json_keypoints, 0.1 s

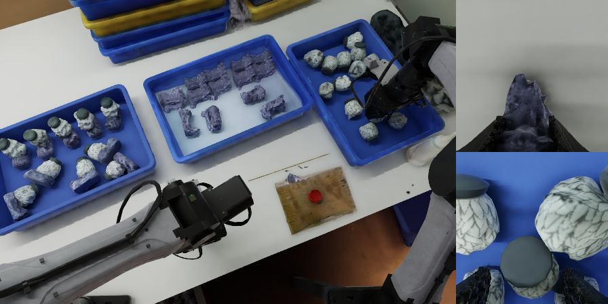R 448 -387 44, 0 0 -100, 39 -92 0, 55. L 156 64 58, -2 4 -100, 32 -95 -4, 33. Camera 103 2 702, 35 -1 -94, -2 -100 0
{"right": {"points": [448.6, -386.9, 164.3, 433.8, -352.2, 44.3, 462.9, -421.8, 44.3]}, "left": {"points": [158.4, 58.6, 177.7, 164.4, 38.6, 56.7, 147.7, 88.4, 59.0]}}

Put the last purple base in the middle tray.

{"right": {"points": [439.0, -384.0, 228.7, 431.8, -351.3, 107.4, 461.4, -421.1, 110.6]}, "left": {"points": [158.0, 59.5, 188.9, 164.8, 38.2, 68.7, 150.0, 82.1, 69.1]}}
